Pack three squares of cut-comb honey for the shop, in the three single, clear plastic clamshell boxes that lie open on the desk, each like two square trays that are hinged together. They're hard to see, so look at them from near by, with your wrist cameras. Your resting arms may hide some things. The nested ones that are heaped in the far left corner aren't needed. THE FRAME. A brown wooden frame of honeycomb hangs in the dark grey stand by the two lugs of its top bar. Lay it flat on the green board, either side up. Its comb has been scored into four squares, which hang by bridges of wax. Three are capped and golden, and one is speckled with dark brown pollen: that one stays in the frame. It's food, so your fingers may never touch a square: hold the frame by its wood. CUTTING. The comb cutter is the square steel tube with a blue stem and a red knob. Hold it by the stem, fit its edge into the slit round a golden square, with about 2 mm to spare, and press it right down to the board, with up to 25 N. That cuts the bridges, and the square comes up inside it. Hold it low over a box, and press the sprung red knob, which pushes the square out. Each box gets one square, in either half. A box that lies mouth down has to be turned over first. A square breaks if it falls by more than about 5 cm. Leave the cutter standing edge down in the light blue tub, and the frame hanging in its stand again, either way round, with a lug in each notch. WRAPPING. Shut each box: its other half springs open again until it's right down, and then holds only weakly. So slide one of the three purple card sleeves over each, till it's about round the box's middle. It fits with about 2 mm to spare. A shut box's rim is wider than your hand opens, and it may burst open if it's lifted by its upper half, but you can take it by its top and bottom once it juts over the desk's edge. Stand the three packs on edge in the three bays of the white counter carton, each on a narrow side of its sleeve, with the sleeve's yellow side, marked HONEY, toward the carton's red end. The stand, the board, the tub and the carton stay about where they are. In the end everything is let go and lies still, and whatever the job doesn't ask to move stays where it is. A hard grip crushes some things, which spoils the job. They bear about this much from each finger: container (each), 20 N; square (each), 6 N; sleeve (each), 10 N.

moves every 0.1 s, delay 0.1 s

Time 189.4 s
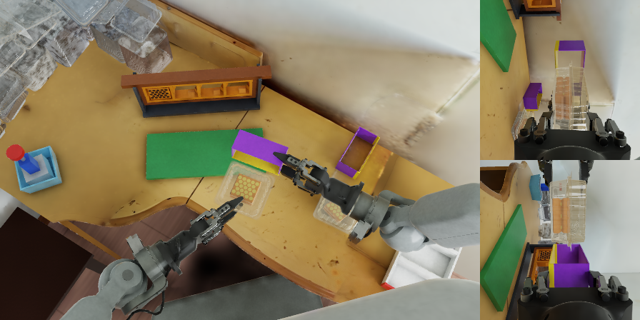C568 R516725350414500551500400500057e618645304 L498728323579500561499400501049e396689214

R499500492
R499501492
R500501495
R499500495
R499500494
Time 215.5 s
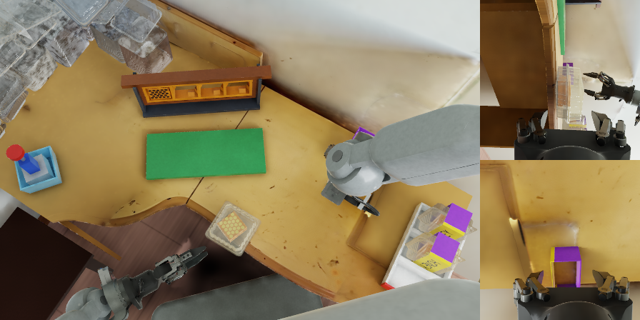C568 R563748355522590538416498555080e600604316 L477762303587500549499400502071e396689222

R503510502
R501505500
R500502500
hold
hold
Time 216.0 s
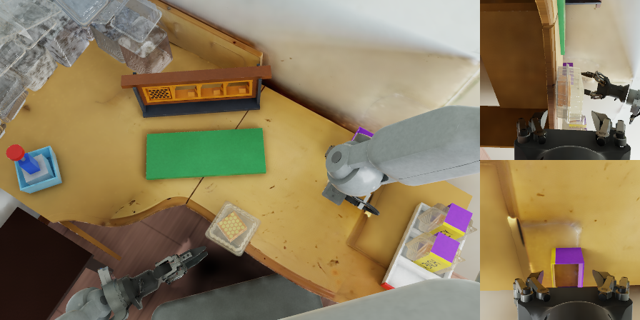C568 R564751356523590538416499554080e599607318 L477762303587500549499400502071e396689222

R500503500500499500495 L502500501500501500494
R500505501500499500495 L505500502500501500494
R501505501500500500495 L506500503
R501505501500500500495 L507500503
R501505501500500500495 L506500503
R501505501 L506500503
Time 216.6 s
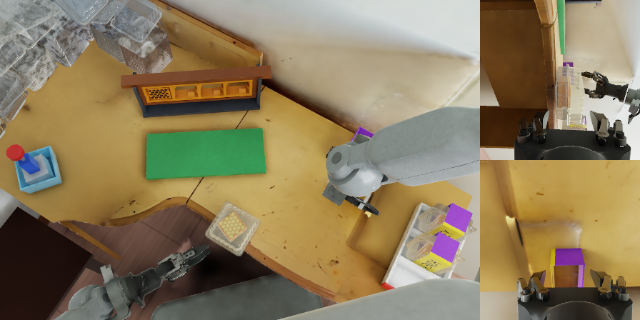C568 R565753357523590538416498554071e598608318 L479762304587500549499400502066e397690223

R500505501 L507499503
R500505501 L507499504
R500505501 L507499504
R501504501 L506499504
R501504501 L506499503
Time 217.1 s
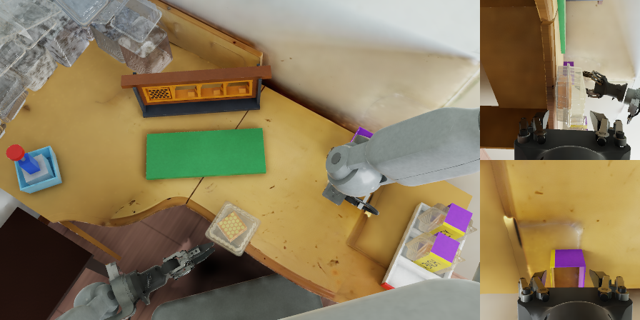C568 R565755358523589538416498554070e598610319 L482762305588500548499400502066e398691224

R501505501 L506499504
R500506501 L507499504e500499507
R500505501 L507498504e500499507
R500504501 L507500502
R501505501 L507499502
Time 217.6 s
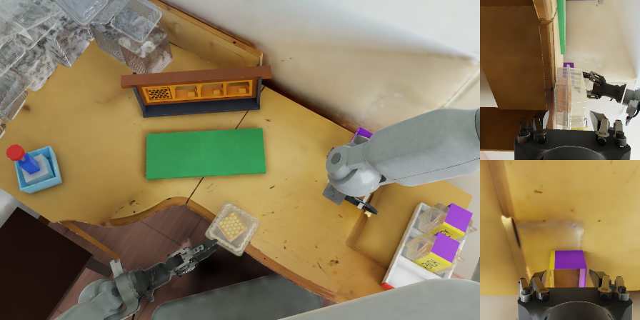C568 R565757359523589538416498554070e598611319 L484762307587500549499400502066e398691226

R500505501e503508500 L507499503
R501505501e503508500 L506499504
R501506500 L507499504
R502505500499500499500 L506499503
R501505500 L506499503
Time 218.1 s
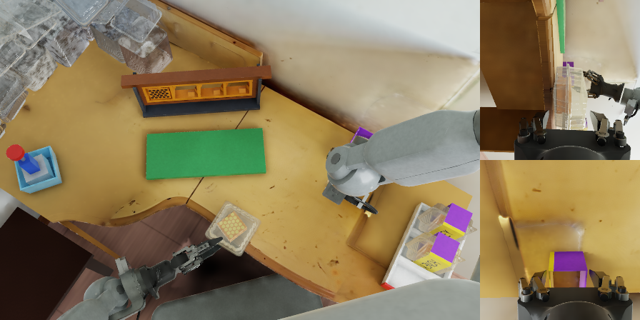C568 R566759359523589538416499554070e598614319 L487762308588500548499400502066e400692227

R501505501 L506499504
R501505500e503507499 L507499505
R501505500e504507499 L507499504
R501505500 L506499504
R501503500500500500495 L503499503500500500494
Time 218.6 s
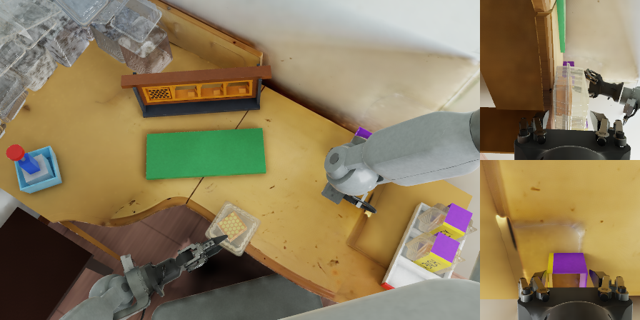C568 R566761360523589538415499553070e598616320 L489762310588500548499400502066e401693228

R501501500500500500495 L502499502500500500494
R500501499500500500495 L501499501500500500488
R500501499500500500495 L501499501500500500488
R500501499500500500495 L501499501500500500488
R500500500500500500495 L501499501500500500488
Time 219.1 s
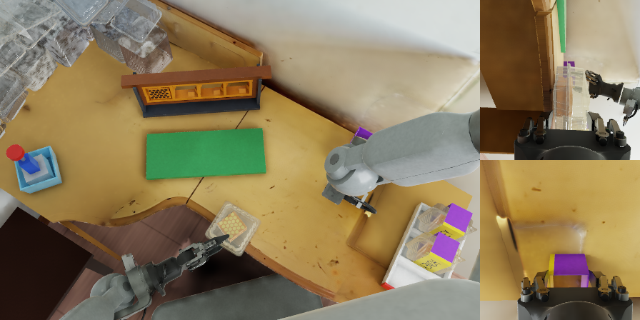C568 R566762360523589538415500553062e598616320 L490762310588500548499400502052e401693228

R500500500500500500495 L500500500500500500490
R500500500500500500495 L500500500500500500492
L500500500500500500494
L500500500500500500494
L500500500500500500504
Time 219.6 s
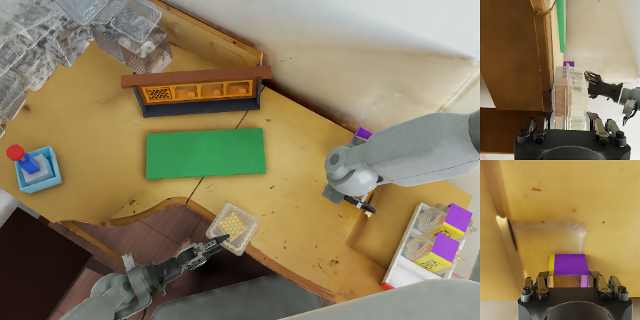C568 R566762360523589538415499553057e598616320 L490762310588500548499400502049e401693228

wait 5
R500495500 L500495500
R500489500 L500491500
R498478500499501502500 L500481501502501501500
R497470499498501503500 L501475502504502502500
R489469497494505511500 L502473506511507507500
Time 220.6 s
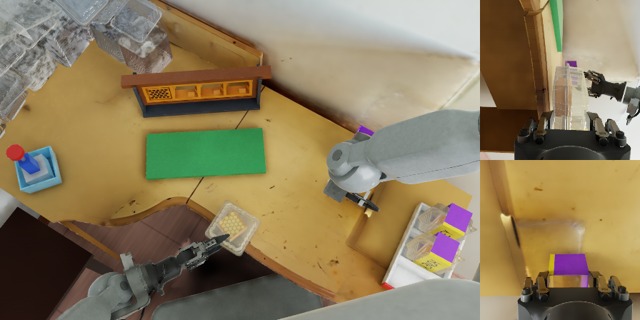C568 R566756359522590537416499554057e602613317 L490758310588502548501400502049e398690227

R482473493489509518500 L504477509517512512500
R479474494487512522500 L503480512521513515500
R478475495486513524500 L503482511521514516500
R479476496486513524500 L503483510521514515500
R479477496486513523500 L503481512522513515500
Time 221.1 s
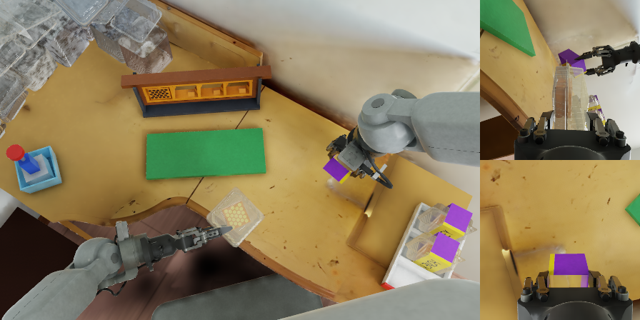C568 R555745352493599510427488568057e618608305 L490749315595514530523408468049e391682234

R478477494485513524500 L503483510522512515500e493486510
R479478494485513524500 L503482510523511514500e493488508
R480480493485513523500 L504481511524511513500
R480482491484512523500 L503480512524511513500
R480482490484511523500 L504481510524511513500
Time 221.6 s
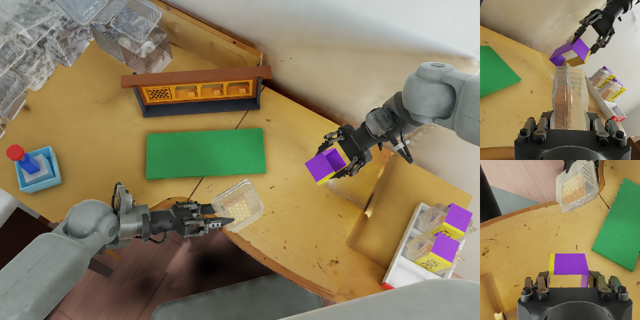C568 R542733347451586487450484585057e626614296 L490742321593532519535439429049e387674240

R481483490484512522500 L504482508524511513500
R480483489484512522500 L504482508524511512500
R480484488484511523500 L504483508523510511500e496492503
R479490489487508518500 L504486506519508509500e498496501
R478496489490506512500 L504486506516507507500
